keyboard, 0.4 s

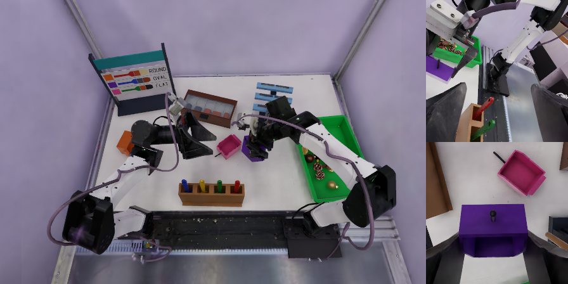R 122 792 417, -64 75 14, 21 0 98, 66. L -24 647 356, 99 -13 -2, -9 -55 -83, 84. Camera 973, -2 88 48, 100 3 0

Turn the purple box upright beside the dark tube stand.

R> d17 f29 w9 i1 q6 l15 x41
